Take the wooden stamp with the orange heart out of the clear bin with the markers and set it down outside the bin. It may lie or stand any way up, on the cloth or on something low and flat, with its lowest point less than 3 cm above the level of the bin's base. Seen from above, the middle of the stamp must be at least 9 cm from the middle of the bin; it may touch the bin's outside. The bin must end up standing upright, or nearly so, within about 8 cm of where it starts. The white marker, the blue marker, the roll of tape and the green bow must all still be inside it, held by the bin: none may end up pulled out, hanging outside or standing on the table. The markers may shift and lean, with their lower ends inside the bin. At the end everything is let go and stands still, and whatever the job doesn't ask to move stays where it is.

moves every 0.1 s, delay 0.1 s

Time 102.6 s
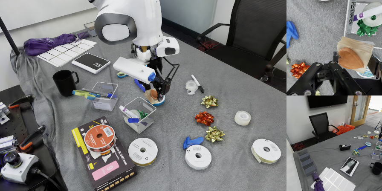C542 R506619379512599498432510573053e395498379

R564556504505518485490
R550563504505516486490
R538565503505515487490
R526557502504511490490
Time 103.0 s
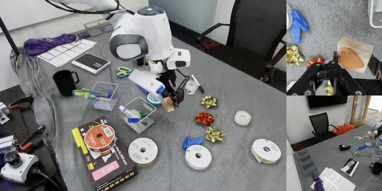C542 R517633380523597498444515582053e403508382

R519548502503507493490
R515534502503504496490
R513524501503502497490
R512516501504502497490
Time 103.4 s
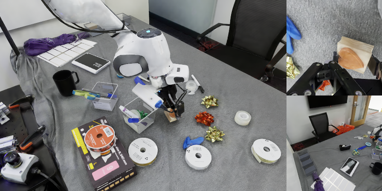C542 R519644380526597496449517584053e407516383

R511512500504501497490
R510510500504501497490
R509509500503501497490
R508509501503501497490
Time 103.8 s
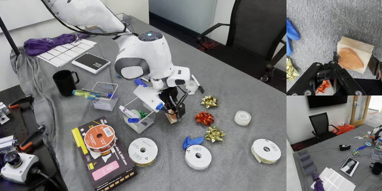C542 R520645380526596497449516585053e408518383

R507509501503501497490
R507509501503501498490
R506508500
R504507499
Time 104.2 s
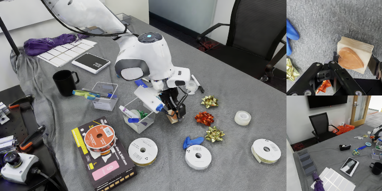C542 R521645380528596499451515586053e408518382

R502506500
R501506500
R500506500
R500506500
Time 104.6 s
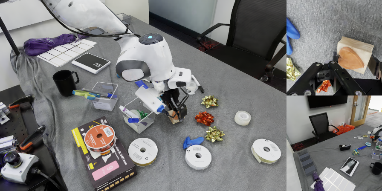C542 R522645380528596499451515586053e409519382

R499506500
R499506500
R499506500
R499506500
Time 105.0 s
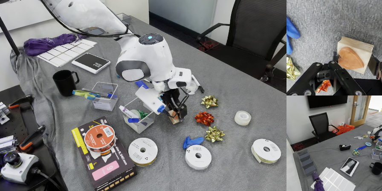C542 R522645380528596499451515586053e409519382

R499506500
R499506500
R499506500
R499505500499499500519
R499505500499499500519
R499505500500499500519
R499502500500500500513
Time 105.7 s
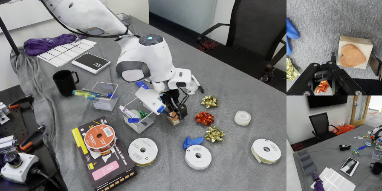C542 R522647380528596499450515585068e409519382

R500492500
R500500500
hold
hold
hold
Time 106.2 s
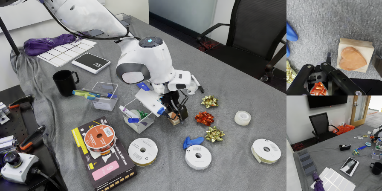C542 R522648380529596499450515586072e409520382

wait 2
R498495500
R498490500
R495475500
R493460500
R491445500
R486435499
R480439498
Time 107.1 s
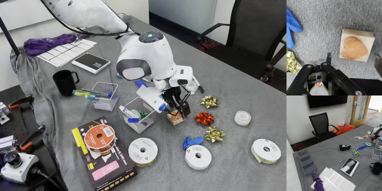C542 R525637381531595501451515586072e407515381

R476447497498500503500
R476464497498500504500
R477477496497500504500
R479486495497500504500
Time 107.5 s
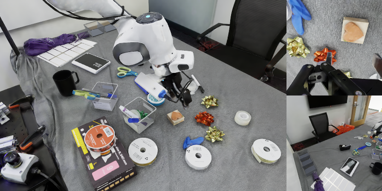C542 R523629382531595501450515586072e404509381

R482490494497500503500
R484490494498501503500
R485488495498501503500
R487488497498501502500
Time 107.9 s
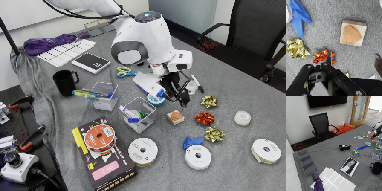C542 R521628380530596500449516585072e402507381

R490490499
R493495500
R496499500
R500502499
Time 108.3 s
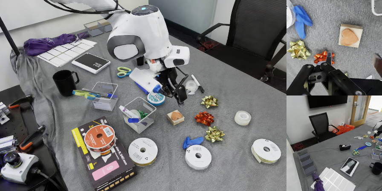C542 R518625380528596499450516585072e400504381

R502503499
R504502500
R504502500
R504502500
R504502500
R504502500
R504502500
R504502500
R504502500
R504501500
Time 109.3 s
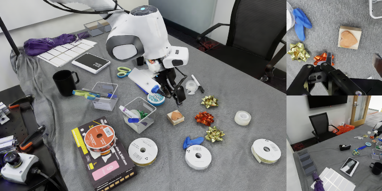C542 R518626380528596499450516585072e400504381

R504501500
R503500500
R502500499
hold
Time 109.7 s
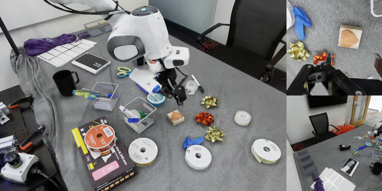C542 R519626380529596499450516585072e401505382

hold
hold
hold
hold
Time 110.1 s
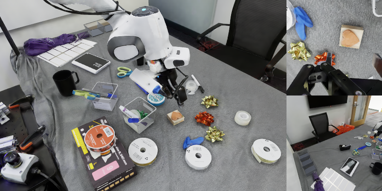C542 R519626380529596499450516585072e401505382

done
